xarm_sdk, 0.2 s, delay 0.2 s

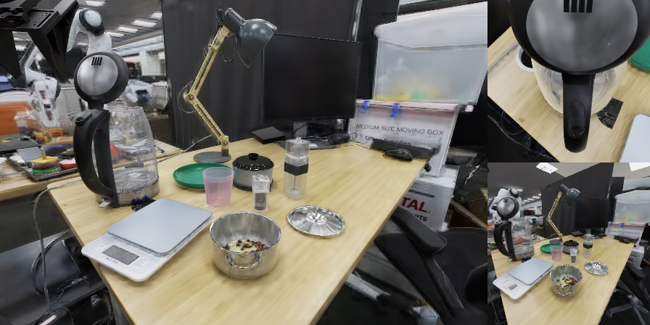R 295 108 300, 46 42 -78, 65 -76 -3, 74. Camera 229 -404 292, 69 65 -32, 69 -73 2
arm.set_servo_cartesian([295.3, 108.5, 300.2, -178.0, -38.4, 39.2])
arm.set_gripper_position(846)

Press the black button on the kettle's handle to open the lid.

finish()
